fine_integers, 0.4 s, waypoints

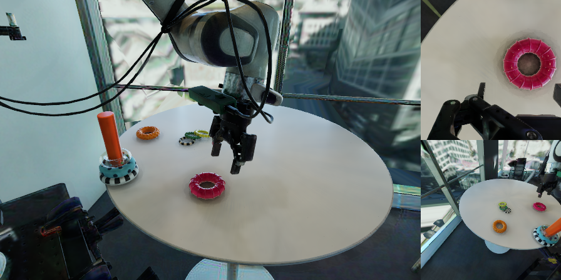R 524 -104 87, -27 0 -96, 15 99 -4, 88. Camera 213 -453 415, 54 69 -48, 79 -61 0
52353,-10366,8738,-2302,-28622,253,8760

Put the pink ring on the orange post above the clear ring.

54706,-7766,5482,-2298,-27862,-342,8760
